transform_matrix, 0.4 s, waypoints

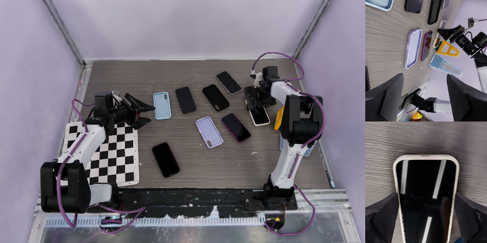R 433 -323 17, 40 6 -91, 17 -99 1, 75. L 315 161 164, 57 -64 -52, 38 -35 85, 60. Camera -162 16 953, 48 1 -87, -1 -100 -2
right matrix: 0.899 0.169 0.403 0.433 0.158 -0.986 0.062 -0.323 0.407 0.008 -0.913 0.017; gripper: 0.075
left matrix: 0.729 0.383 0.567 0.315 0.683 -0.351 -0.640 0.161 -0.046 0.854 -0.518 0.164; gripper: 0.060

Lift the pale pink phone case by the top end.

right matrix: 0.899 0.184 0.397 0.441 0.168 -0.983 0.075 -0.290 0.404 -0.001 -0.915 0.018; gripper: 0.061
left matrix: 0.727 0.385 0.568 0.315 0.685 -0.352 -0.638 0.161 -0.046 0.853 -0.520 0.163
